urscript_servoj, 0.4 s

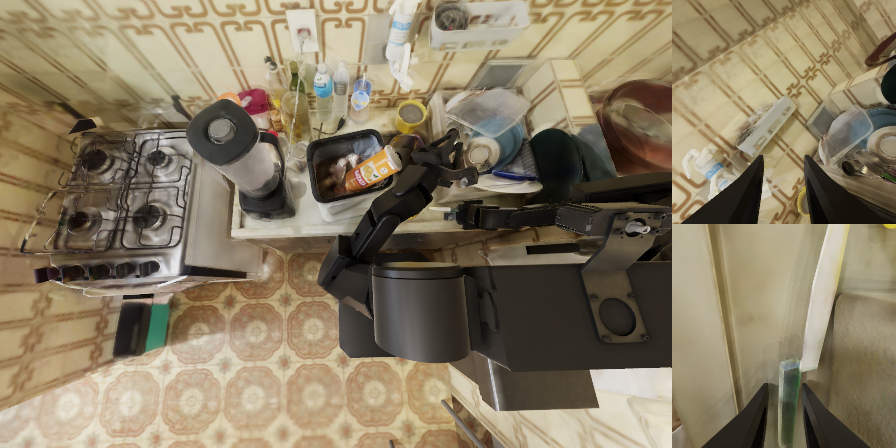R joints -49 43 113 -111 -16 -9 59, 273 -162 17, 38 6 -93, 93 2 38, 25. L joints 7 -16 -18 138 -7 -29 -28, 334 37 391, 74 -66 14, -42 -61 -67, 31. Camera 43 313 822, 24 -1 -97, -2 -100 0
servoj([-0.8581, 0.7551, 1.9741, -1.9433, -0.2820, -0.1648, 1.0368]) # right
rq_move(191) # right
servoj([0.1181, -0.2708, -0.3104, 2.4065, -0.1255, -0.5031, -0.4865]) # left
rq_move(177) # left

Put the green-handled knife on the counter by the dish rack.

servoj([-0.8688, 0.7564, 1.9564, -1.9372, -0.2800, -0.1639, 1.0309]) # right
rq_move(188) # right
rq_move(174) # left
